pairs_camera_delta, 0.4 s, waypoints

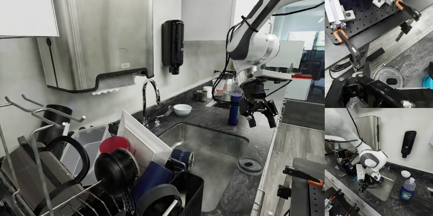R 351 68 642, 8 93 -36, -94 -5 -34, 88. Camera 447, -1 -94 -33

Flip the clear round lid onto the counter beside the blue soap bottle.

position x=+9 y=+54 z=+64 rotation rx=-18.1 ry=+24.1 rz=+4.6
